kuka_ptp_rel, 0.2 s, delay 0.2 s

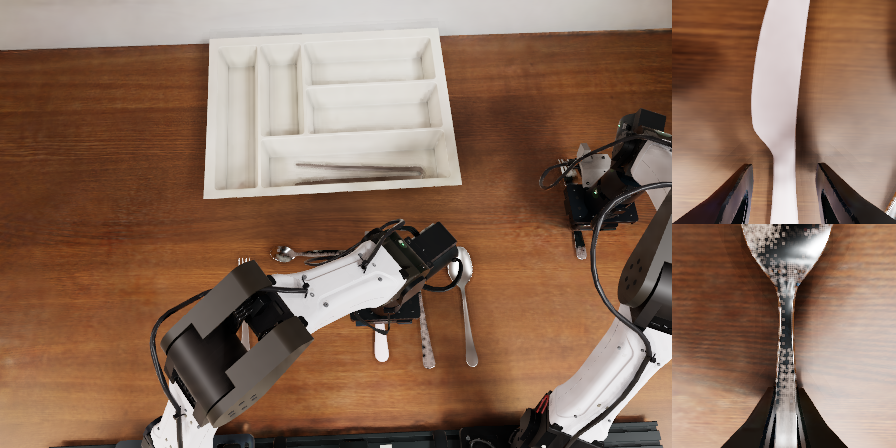R joints -23 120 82 -51 -1 -22, 353 -394 13, -1 2 -100, -1 -100 -2, 12. L joints -55 116 76 -49 -2 -55, 214 -45 15, -1 1 -100, 1 -100 -1, 37. Camera 18 28 898, 37 -1 -93, -3 -100 0

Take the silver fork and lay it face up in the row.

R: PTP_REL {A1 0.19, A2 -2.99, A3 4.16, A4 -7.77, A5 -0.32, A6 0.24}
R: GRIP(0.0)
L: PTP_REL {A1 0.16, A2 -3.17, A3 4.00, A4 -7.93, A5 0.36, A6 0.06}
L: GRIP(36.6)
